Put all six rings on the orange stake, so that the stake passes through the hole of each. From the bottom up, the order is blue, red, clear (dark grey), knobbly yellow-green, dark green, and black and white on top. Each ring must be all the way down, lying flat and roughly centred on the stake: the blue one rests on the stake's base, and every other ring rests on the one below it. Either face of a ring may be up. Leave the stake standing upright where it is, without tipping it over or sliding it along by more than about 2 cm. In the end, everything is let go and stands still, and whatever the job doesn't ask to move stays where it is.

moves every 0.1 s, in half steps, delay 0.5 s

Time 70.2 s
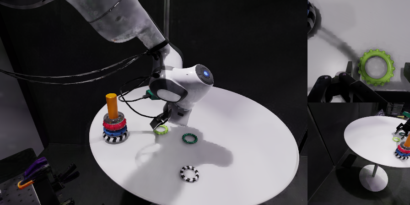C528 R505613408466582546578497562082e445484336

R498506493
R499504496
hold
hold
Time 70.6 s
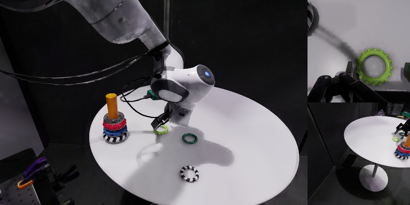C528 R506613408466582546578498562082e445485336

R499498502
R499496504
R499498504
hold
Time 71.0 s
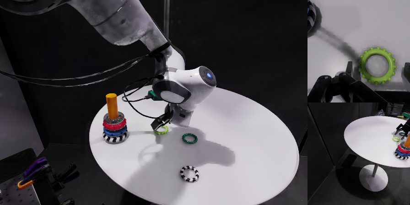C528 R505614407464582545578501562082e446486336

hold
hold
hold
R497510503
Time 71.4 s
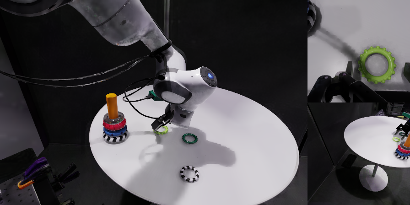C528 R505614407463582545578501562082e446486335

R493520508
R492526512
R493532515
R498528512
R504524512
R508516509500500494500
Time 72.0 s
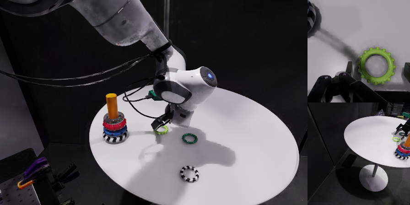C528 R505614408463581545578501562082e446486335

R510512508498500493500
R510508508498500493500
R509508505498500493500
R506508506498502493500
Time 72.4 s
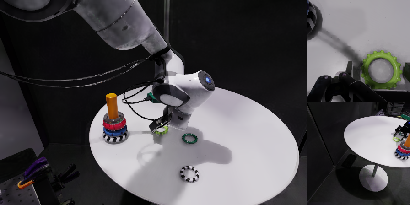C528 R503617409461581545578503563082e447488336

R507510504498502493500
R505508504
R501506503
hold
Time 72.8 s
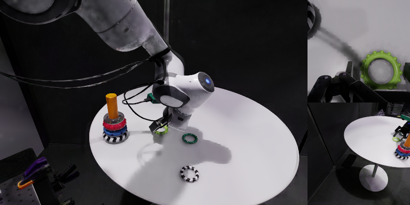C528 R503618409461581545578503563082e448489336

R499502496
R500500494500500500465
R497500495500500500465
R497498497502500501468
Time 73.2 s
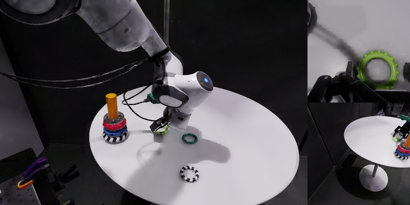C528 R504619410463582544578501563082e447489337

R496498499502500501478
R494498500502500501480
R494498500502500501480
R494498500502500501480
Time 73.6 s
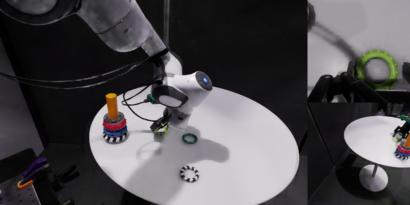C528 R504619410464582544578501563074e447489337

R496498501
R496498499
R496498499
R496498499
R492488497
R489476496
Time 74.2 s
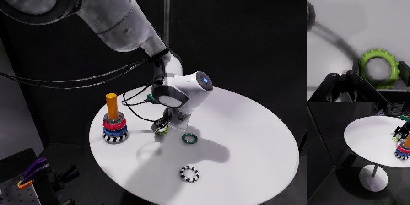C528 R504619410464582544578501562066e447489337

R482450496
R476422496
R465388497
R453362495
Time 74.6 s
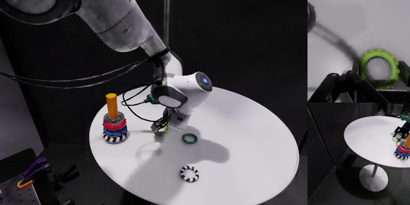C528 R504619410464582545578500562066e447488337

R441346493
R435340491
R429340487
R425344485
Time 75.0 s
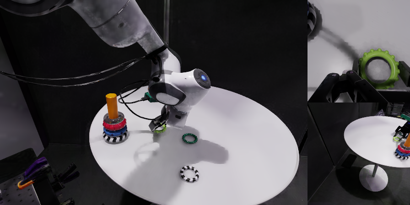C528 R502615409464582545578500563066e444484336

R419352484
R413358484
R398374483
R384386480
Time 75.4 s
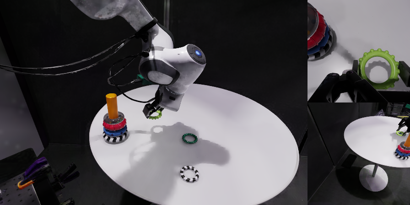C528 R496596409465582545577498563066e435472332

R384422480
R393452479
R411474483
R430486487
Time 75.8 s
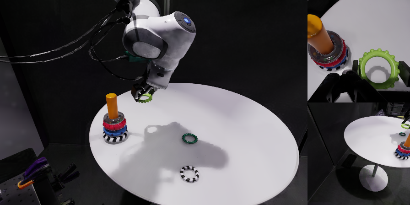C528 R485576407465582545577499563066e420460327

R456490494
R469492498
R478492503
R483492507
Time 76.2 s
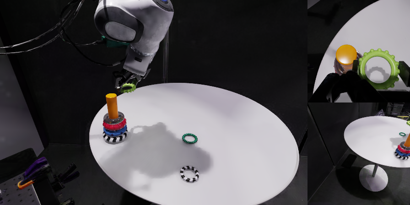C528 R470566404464582545577499564066e406452321

R487492508
R489490509
R491490509
R491490509
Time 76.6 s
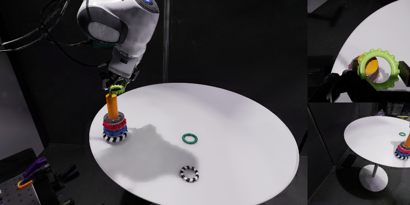C528 R461567402462581544577501563066e400450319

R494488511
R500486513
R506486515
R508484513
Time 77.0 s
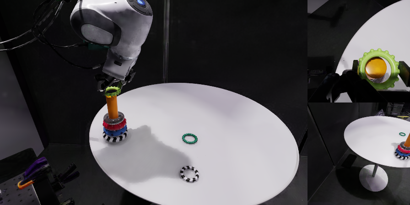C528 R457568401462581544578502563066e397450318

R510484514
R510484514
R508486513
R507488511
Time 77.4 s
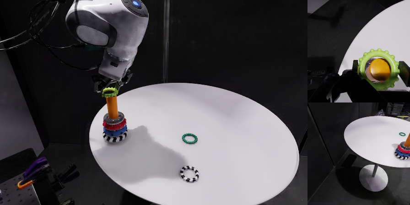C528 R455569400462581544578502563066e396450317

R508492509
R506496506
R505500504
R504502501
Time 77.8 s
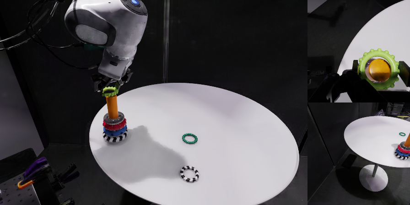C528 R455568401463582544578501563066e395449317

R502504501
R502504501
R502504501
R502504501
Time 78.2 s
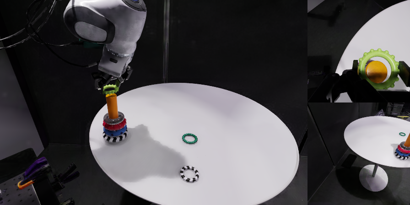C528 R456566402465582545578499563066e395449317

R503504499
hold
hold
hold
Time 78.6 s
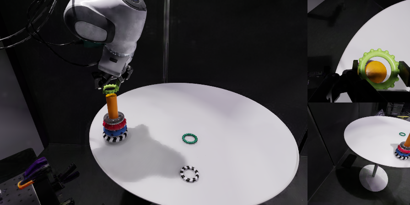C528 R456566402465582545578500562066e395449317

hold
hold
hold
R499502497
R499506497
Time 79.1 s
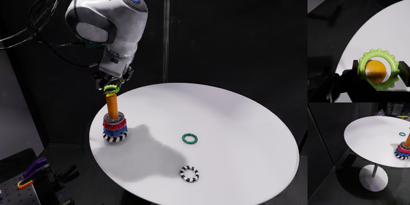C528 R457567402464582545578500562066e395449317

R499510497
R499514497
R499512497
R499508497
R501506498
R501504498
R501504498
hold
R501508498
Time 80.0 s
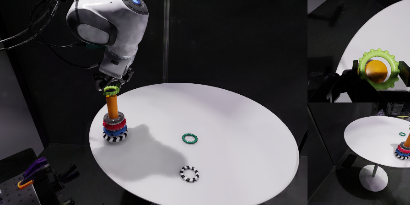C528 R456568402464582545578501562066e396450318

R501510498
R501516498
R500520500
R498520499
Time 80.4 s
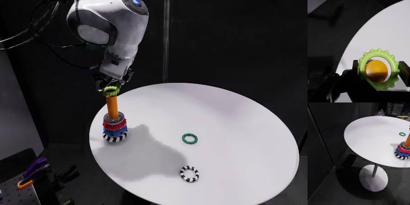C528 R456568402463582545578501563066e396450318

R497522501
R496522501
R496520501
R496520501
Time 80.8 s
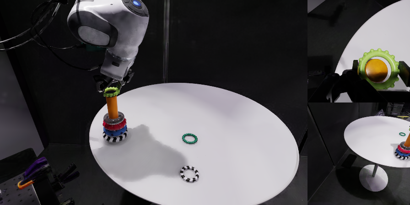C528 R457569402464582544578500563066e397450318

R496520501
R495518503
R495518503
R495520503
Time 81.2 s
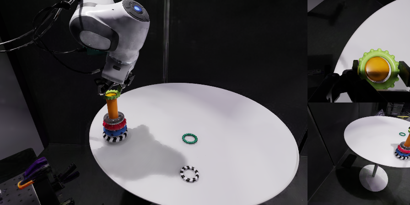C528 R457572402464582544578501563066e399450319

R495518503
R495520503
R495520503
R495520503
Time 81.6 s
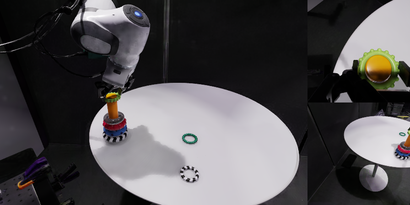C528 R457575402463582544578501563066e400451320

R496520501
R496520501
R496520501
R495520503
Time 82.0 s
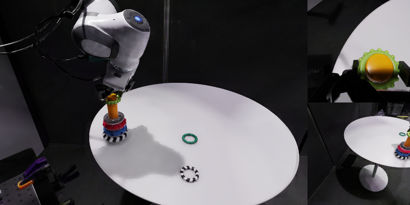C528 R457577402463582544578501563066e402451321

R493520502
R493520502
R493520502
R495520503
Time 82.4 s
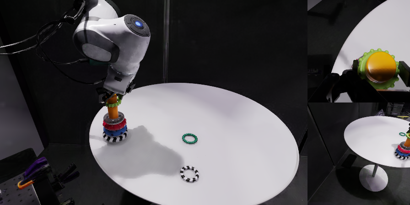C528 R457580402463582544578501563066e404452322

R495520503
R495520503
R495522503
R495520503
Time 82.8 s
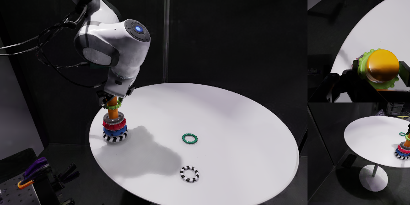C528 R457583402463582544578501563066e405452322

R495520503
R495520503
R495520503
R495520503
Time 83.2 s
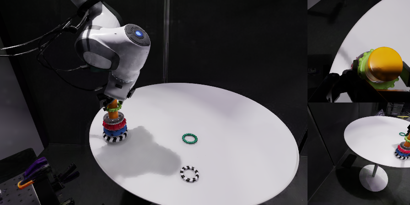C528 R457585402463582544578501563066e407453323

R495520503
R495520503
R494520504
R494520504
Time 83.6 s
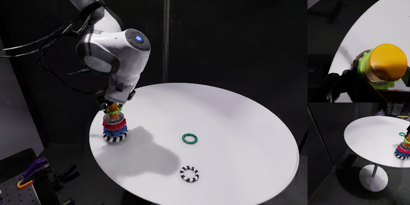C528 R457588401463582544578501563066e408454324

R494520504
R494520504
R496520505
R496520505
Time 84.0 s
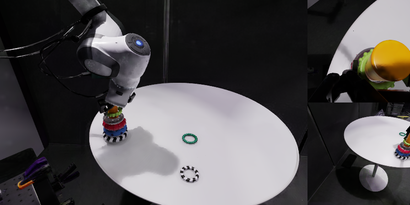C528 R457591401463582544578501563066e410455325

R500500500
hold
hold
hold
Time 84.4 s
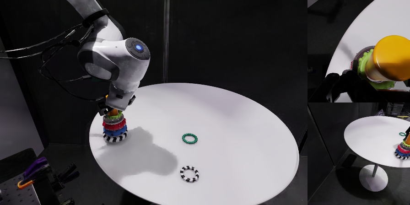C528 R457593401463582545578501563066e411455326

R500500500500500500516
R500500500500500500516
R500500500500500500516
R500500500500500500508
hold
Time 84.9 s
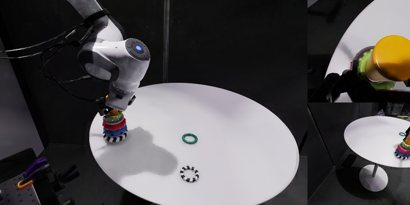C528 R457593401463582545578500563066e412455326

hold
hold
hold
hold
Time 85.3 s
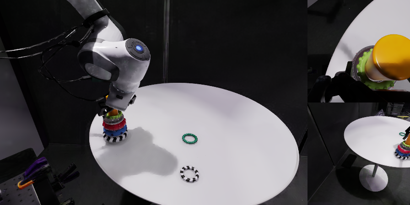C528 R457593401464582545578500563083e412455326

hold
hold
R510480489
R522460473
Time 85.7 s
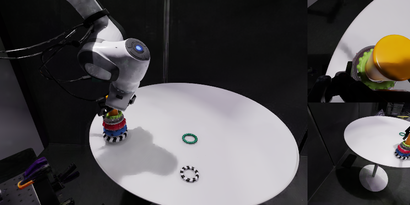C528 R457593401464582545578500563082e411455326

R545462460
R562466447
R550476451
R558492458499496504500
R566506467498494506500
R578518473496494505500
R591528480496494505500
R596536484498494506500
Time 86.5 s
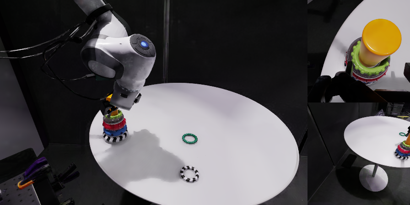C528 R464590397466582546579498561082e411455325

R597540486497494508500
R599542489497494508500
R600542491497494508500
R599542493497494508500
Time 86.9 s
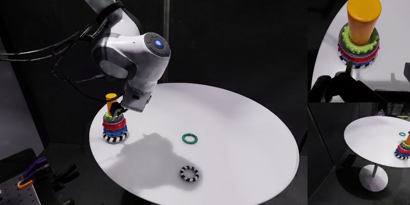C528 R474589393467582547580497560082e415456324

R570532494497494508500
R569532496497494508500
R573534495498494506500
R586536495498494506500
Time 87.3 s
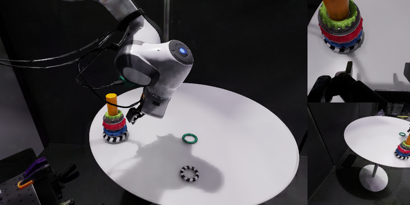C528 R488594391467582546580497560082e425462326

R594540496497494508500
R597544494497496508500
R599548495496496507500
R571538494496496507500
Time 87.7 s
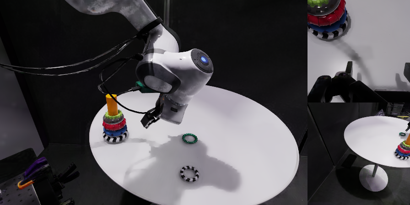C528 R499598392467582547580498561082e434469328

R570536494495498509500
R567534495495498509500
R568532493495498509500
R564530492495498509500
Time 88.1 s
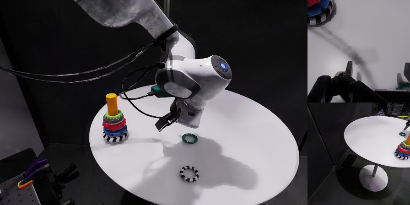C528 R512603392467582547579496562082e442478330

R550528489495500509500
R542524487496500507500
R534520486494500506500
R528516484494500506500
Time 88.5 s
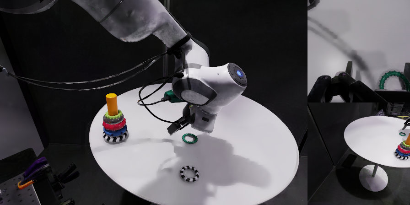C528 R522607393467582547578496562082e449487331

R524514485493500508500
R522514484493500508500
R521514482493500508500
R522514480496500507500
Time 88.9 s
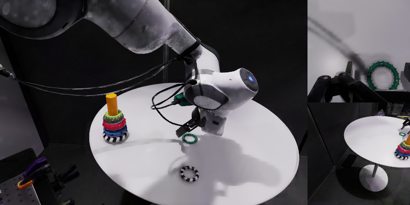C528 R529611394467582547578496562082e453495331

R515514480496500507500
R511510480495500509500
R504508480493500508500
R502506482493500508500
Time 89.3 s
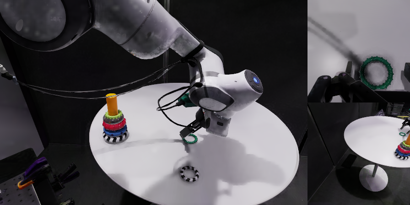C528 R533612394467582547578496562082e455499332

R500504481494500506500
R498504480494500506500
R499504483496500507500
R499502489
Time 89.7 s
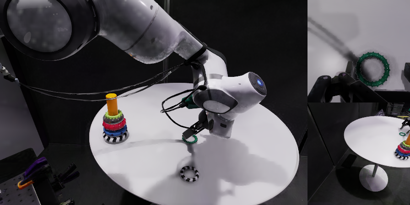C528 R535613394467582547578496562082e456502331

hold
hold
R498500506
R498498506
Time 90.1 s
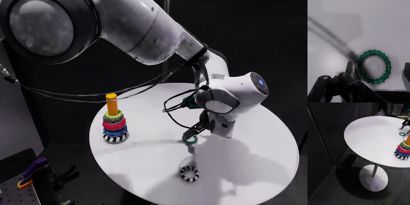C528 R535614393465582545578499562082e457503331

R497498503
hold
hold
hold
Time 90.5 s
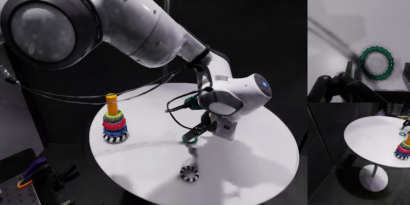C528 R535614391464582545578501562082e458505330

R495508503
R491518508
R490526511
R489532513
R492530512
R496526511
R501518509500500494500
R506514508500500494500
